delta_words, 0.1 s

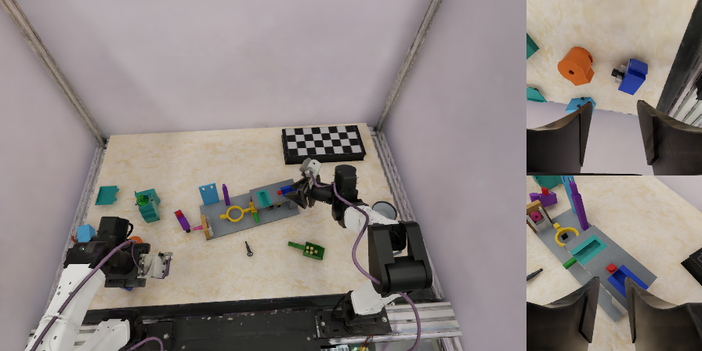R 88 840 515, -86 26 45, 46 -2 89, 35. L -392 861 274, 1 98 21, 1 21 -98, 61. Camera 983, 0 83 56, 100 0 0

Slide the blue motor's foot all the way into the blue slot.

R right 0 open 1 L left 8 down 20 near 21 tipnear 7 cw 7 tipleft 8 open 1
